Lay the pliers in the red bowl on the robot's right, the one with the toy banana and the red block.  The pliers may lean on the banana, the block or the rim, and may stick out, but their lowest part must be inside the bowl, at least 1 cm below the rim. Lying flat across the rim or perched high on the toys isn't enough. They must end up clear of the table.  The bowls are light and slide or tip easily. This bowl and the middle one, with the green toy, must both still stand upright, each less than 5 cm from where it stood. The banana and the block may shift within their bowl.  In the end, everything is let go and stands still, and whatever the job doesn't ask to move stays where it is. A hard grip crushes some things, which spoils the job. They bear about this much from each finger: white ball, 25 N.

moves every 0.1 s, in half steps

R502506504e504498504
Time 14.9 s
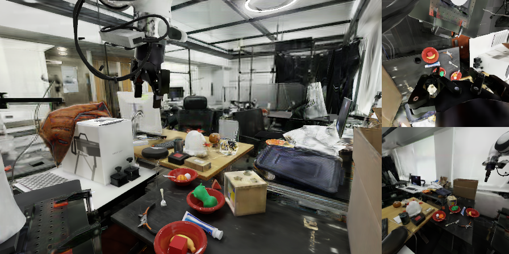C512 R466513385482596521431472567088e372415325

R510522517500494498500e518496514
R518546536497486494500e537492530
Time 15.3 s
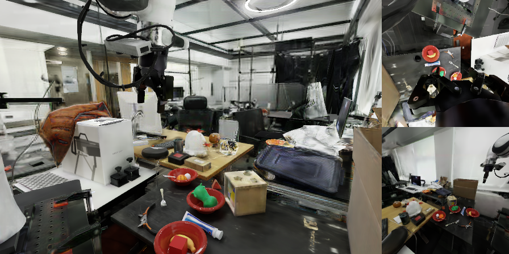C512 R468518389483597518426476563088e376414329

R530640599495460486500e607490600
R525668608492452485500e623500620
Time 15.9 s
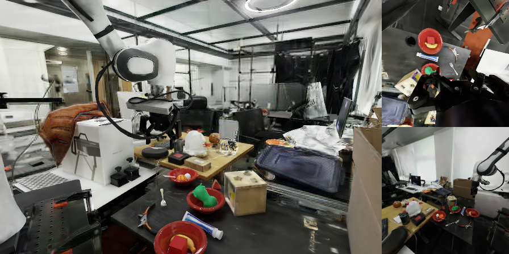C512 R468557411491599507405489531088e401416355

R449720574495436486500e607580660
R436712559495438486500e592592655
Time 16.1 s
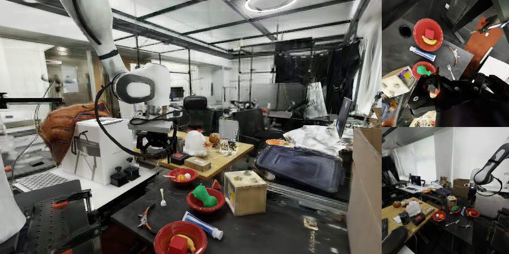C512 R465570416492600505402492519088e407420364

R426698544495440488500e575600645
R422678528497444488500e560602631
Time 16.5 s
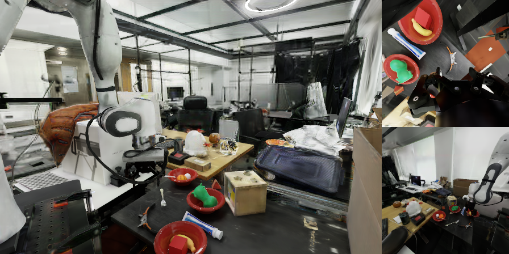C512 R450600420497600500401497487088e417435385

R448596501499466492500e521572570
R468562503501476494500e513550547
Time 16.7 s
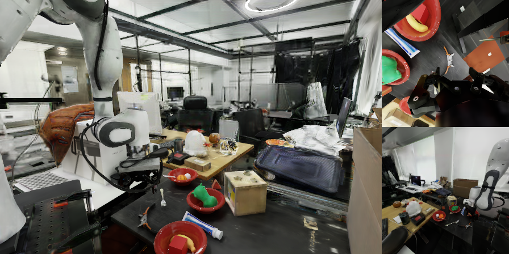C512 R446608420498600499402498479088e419441391

R488532505502486496500e507528525
R501510508502492498500
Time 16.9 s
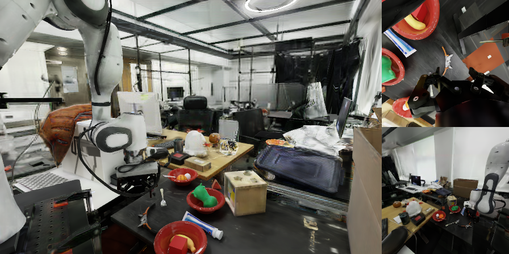C512 R444610419499600499403498476088e420443393

R509498511
R511496513
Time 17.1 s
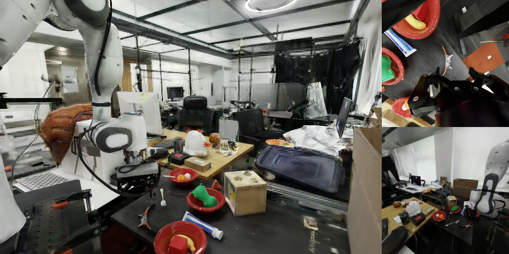C512 R444611419499600499403498475088e420443393

R509496511
R507496509
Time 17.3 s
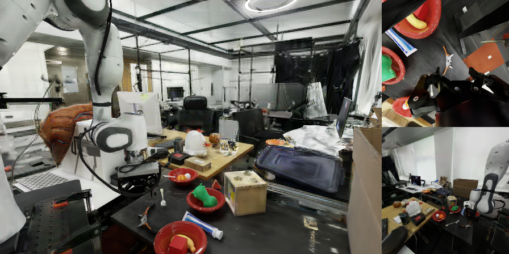C512 R445610420499600499403499475088e420443393

R505498508
R501498506
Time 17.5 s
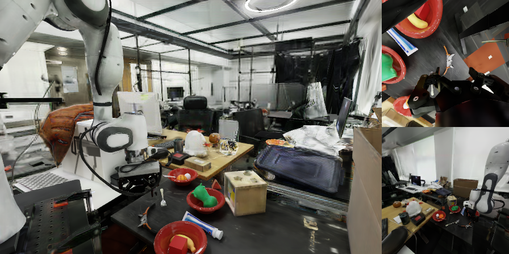C512 R445610420499600500403499475088e420443393

hold
hold
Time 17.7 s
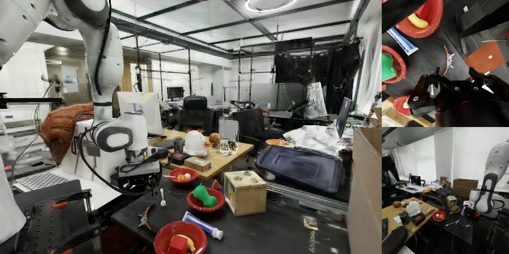C512 R445610421499600500403499474088e419443393

hold
hold
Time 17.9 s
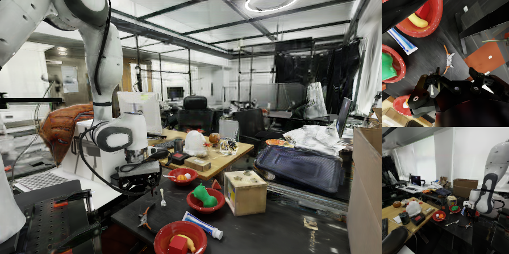C512 R445610421499600500403499474088e419443393

hold
hold
R504530504500500500464
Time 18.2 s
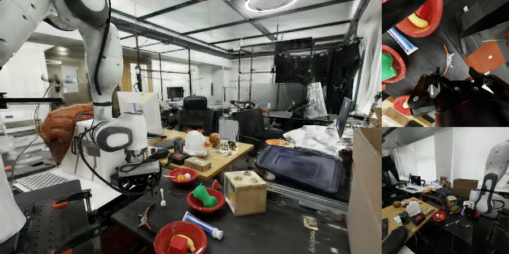C512 R445610421499600500403499474088e419443393

R509558507500500500464
R509558507500500500466
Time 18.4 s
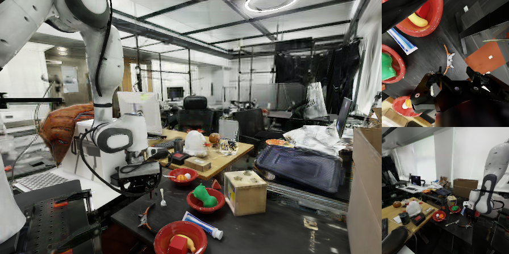C512 R445612421500600499403499474071e420445394

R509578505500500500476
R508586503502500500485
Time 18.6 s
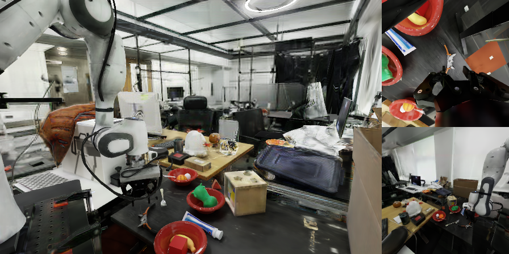C512 R445616421500600499403499474057e421448396

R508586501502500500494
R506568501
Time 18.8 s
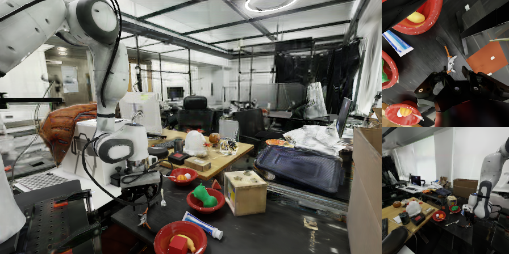C512 R445622421500600499403500474051e424454399

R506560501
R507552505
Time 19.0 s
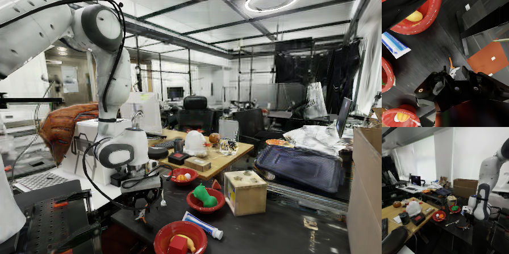C512 R445626421500600499403500474051e426458400

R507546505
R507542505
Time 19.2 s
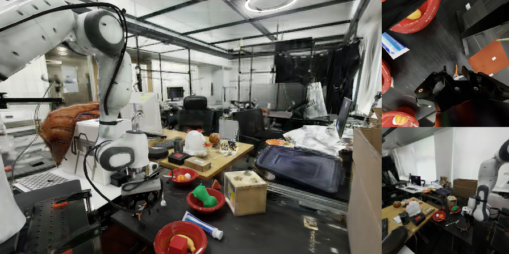C512 R445629421500600499403500474051e426461401

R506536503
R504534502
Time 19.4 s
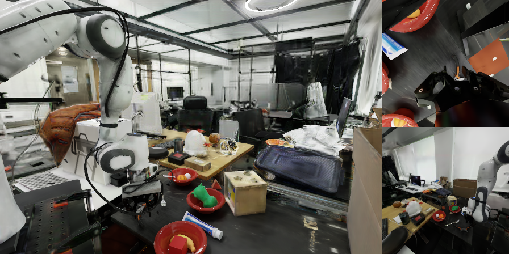C512 R445630421500600499403500474051e427462402

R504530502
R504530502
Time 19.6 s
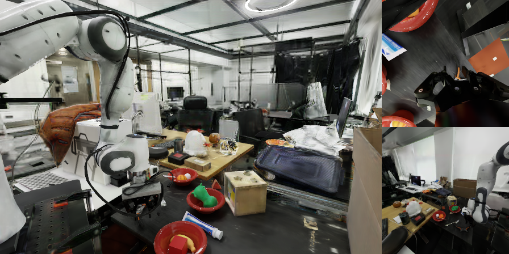C512 R446632421500600499403500474051e428464402

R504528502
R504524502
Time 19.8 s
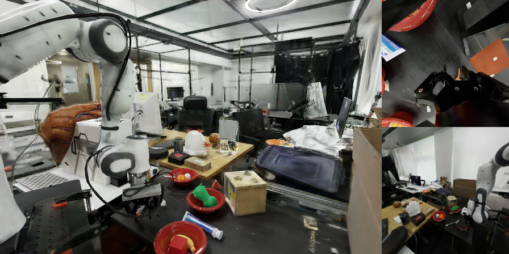C512 R446633421500600499403500474051e428466402

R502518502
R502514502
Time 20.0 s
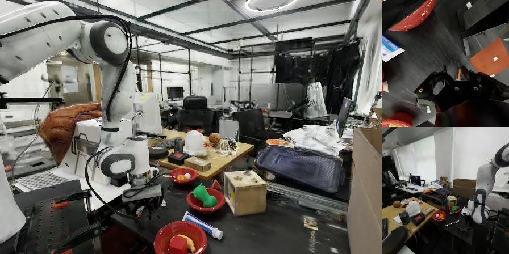C512 R446634421500600499403500475051e428466403

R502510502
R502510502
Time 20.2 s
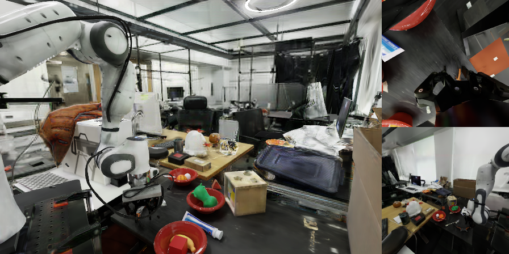C512 R446635422500600499403500475051e428467403

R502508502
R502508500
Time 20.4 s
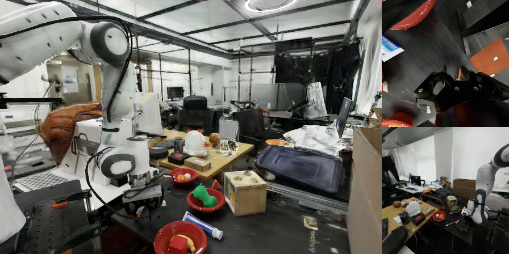C512 R446635422500600499403500474051e429467402

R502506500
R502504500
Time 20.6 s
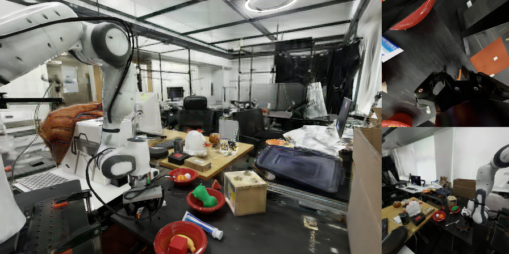C512 R446635421500600500403500474051e430467402

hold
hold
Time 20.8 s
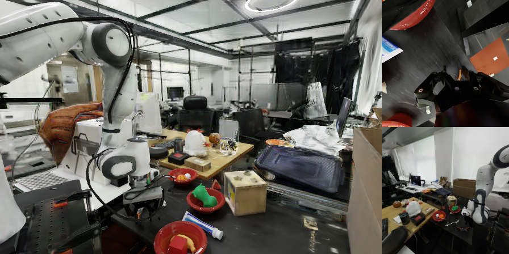C512 R446636421499600500403499474051e430468402

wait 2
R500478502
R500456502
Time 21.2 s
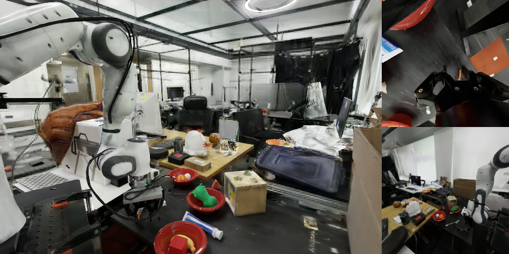C512 R446636421500600500403500474051e430468402

R497436508500508500500
R493418511500514500500
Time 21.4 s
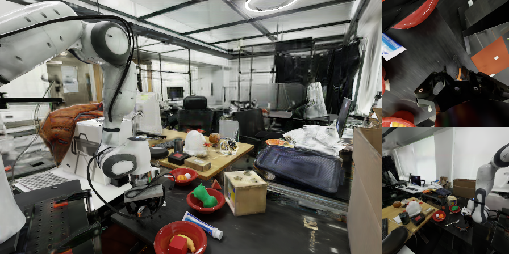C512 R447633423501600501403501475051e430466401

R476424523498526500500
R461434532496534502500
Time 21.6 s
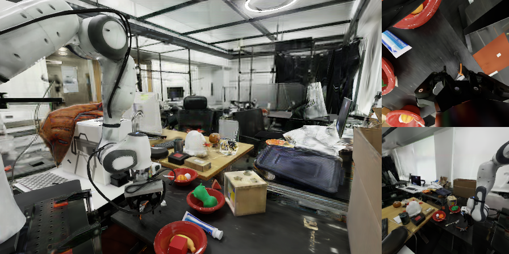C512 R448629426502600503402502480051e428463401

R446454542494538505500
R440468546492538505500
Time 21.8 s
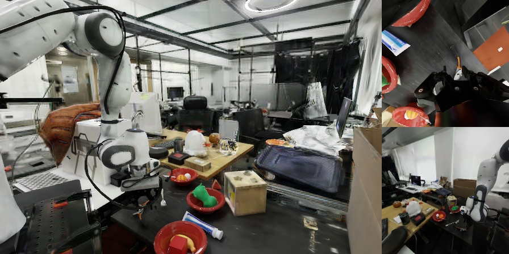C512 R445627430502600503401502488051e424460403

R445482548492540505500
R455490549494540505500
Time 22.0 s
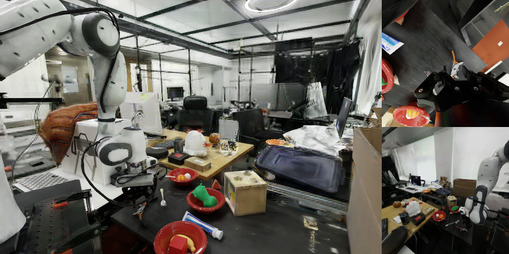C512 R441626434501600502400501496051e419460405

R473492533494532505500
R486510516494526505500
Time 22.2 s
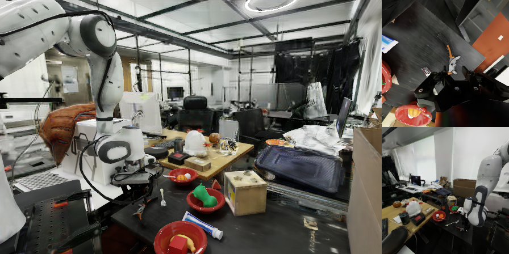C512 R438626438501600503400501503051e416460407

R494524501494522503500
R497536492494520503500
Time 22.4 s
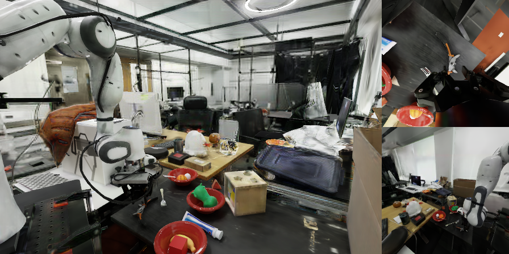C512 R438627439501600502400501507051e416461408

R495534490494516503500
R495532492494512503500
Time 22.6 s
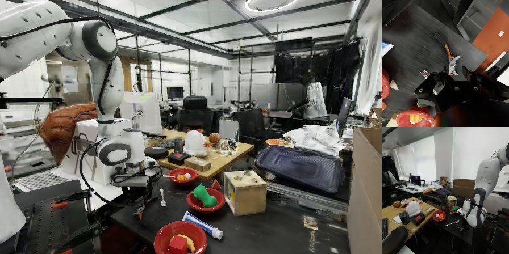C512 R438629439501600502400500509051e416463409

R498526496496510502500
R498522496496508500500
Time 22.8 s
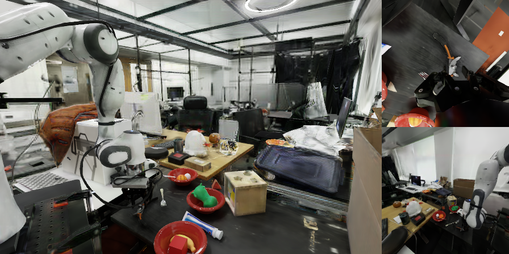C512 R438631438500600501400500510051e416465409

R498520496496508500500
R498520496496508500500
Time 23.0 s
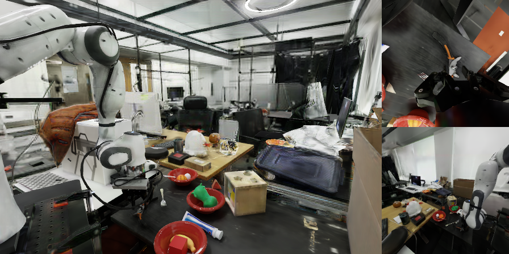C512 R438633439500600501400500510051e417466410

R497516494496508500500
R497514494498506500500
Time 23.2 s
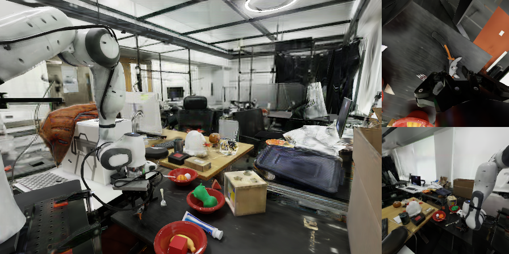C512 R438634439500600501401500510051e417468410

R497512494498506500500
R498508496498506500500
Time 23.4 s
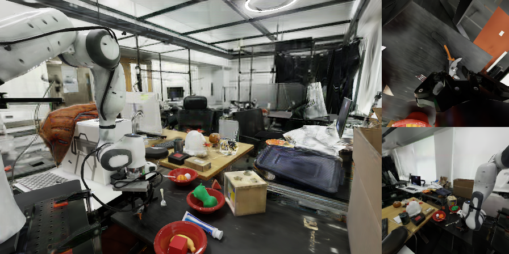C512 R438635438500600501401500510051e417468411

R500504496498506500500
R500502496498506500500
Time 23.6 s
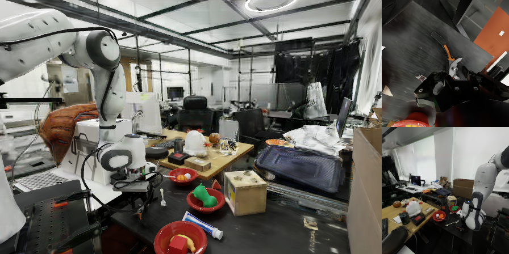C512 R438636439500600501401500510051e417469411

R500500496498506500500
R497500494498506500500
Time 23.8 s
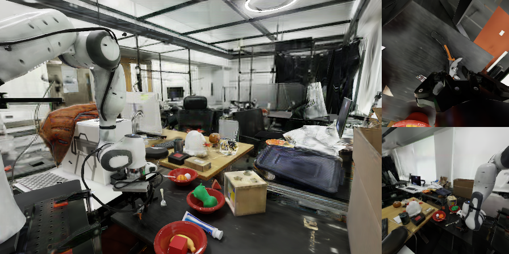C512 R438636439500600501401500511051e417469411

R497500494498506500500
R498500496
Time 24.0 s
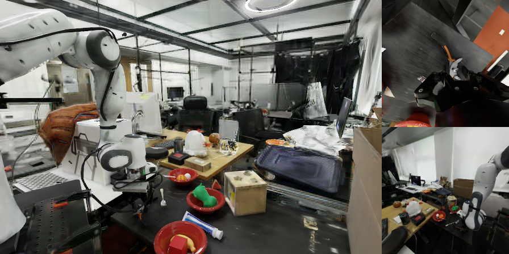C512 R438636438500600501401500512051e417469411

R496500498
R496500498
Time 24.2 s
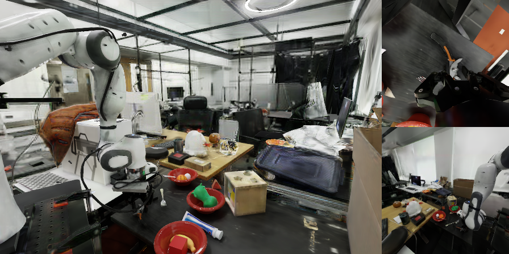C512 R438636438500600500401500513051e417469411

R496500498
hold
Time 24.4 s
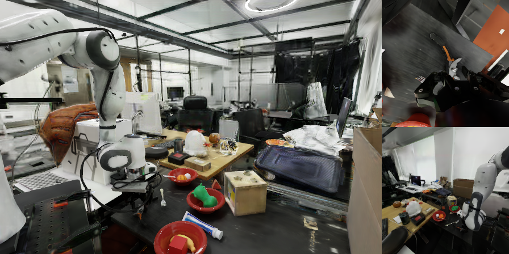C512 R437636438500600500401500513051e416469411

hold
hold
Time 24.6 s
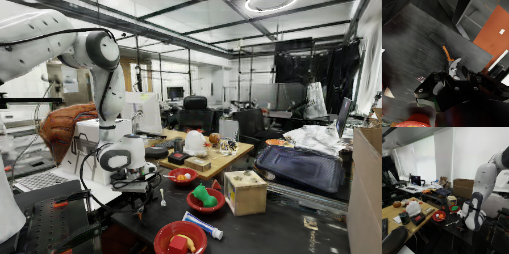C512 R437636438500600500401500513051e416469411

hold
hold
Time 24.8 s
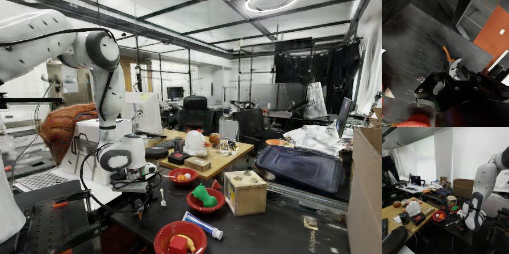C512 R438636438500600500401500513051e416469411

hold
hold
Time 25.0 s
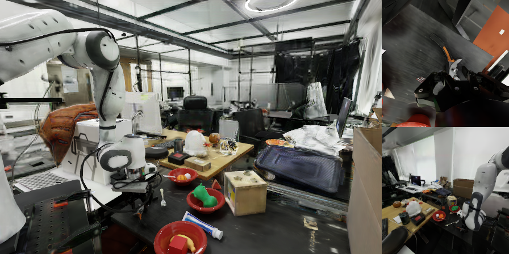C512 R438636438500600500401500513051e416469411

hold
R500498502500500500460
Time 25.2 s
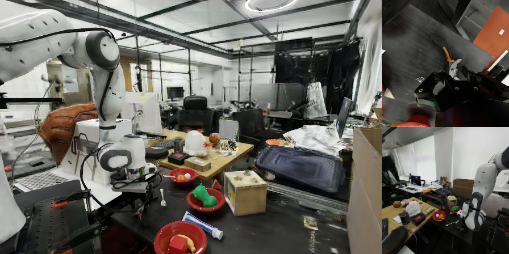C512 R438636438500600500401500513049e416469411

R500498502500500500460
R500498502500500500460
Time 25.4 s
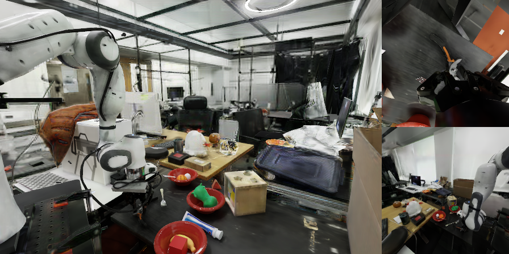C512 R438636438500600500401500513034e416469411

R500498502500500500462
R498498502500500500471
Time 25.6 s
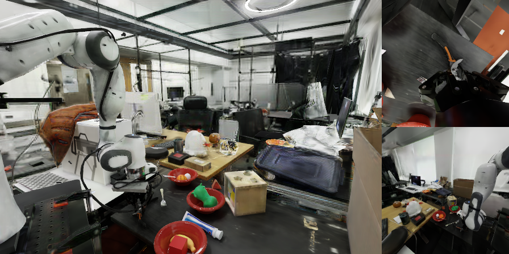C512 R438636438500600500401500513027e416469411

R498498502500500500473
R498498502500500500473
R498498502500500500473
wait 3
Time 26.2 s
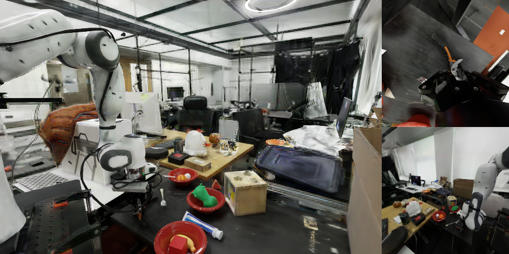C512 R438636438500600500401500513027e416469411

hold
R499486490
R500474478
R501448468
R502422460
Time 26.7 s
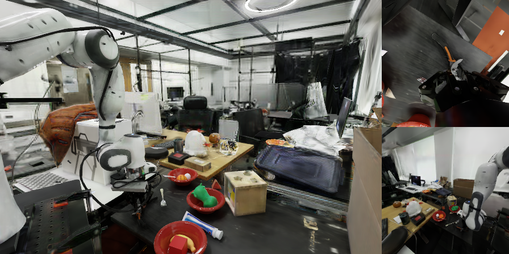C512 R437634437500600499401500513027e415467411

R504388463
R505360467
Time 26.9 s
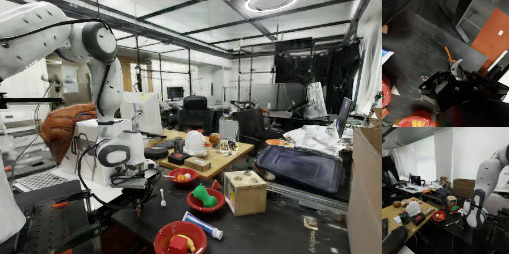C512 R438629436500600499401500514027e414462409

R509348467500510500490
R508344463500520498490
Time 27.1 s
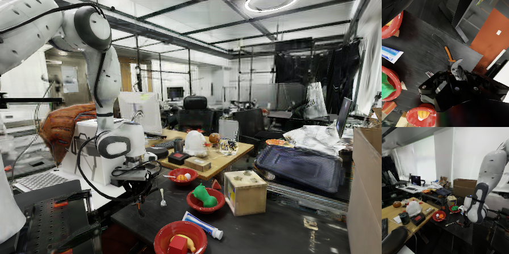C512 R440619435500600500401500516027e412454405

R514370456499534494490
R517398450497542492490
